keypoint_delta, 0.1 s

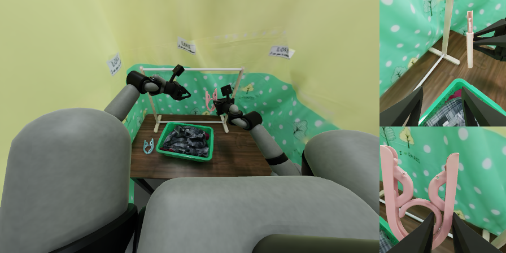R 152 343 529, -38 21 90, 91 -11 41, 21. L -17 286 520, 77 49 42, 51 -5 -86, 45. Base. Camera 677, 0 72 69, 100 0 0

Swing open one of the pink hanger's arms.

R478497504508476508489479499 L500490506502495494512493490 B500500500
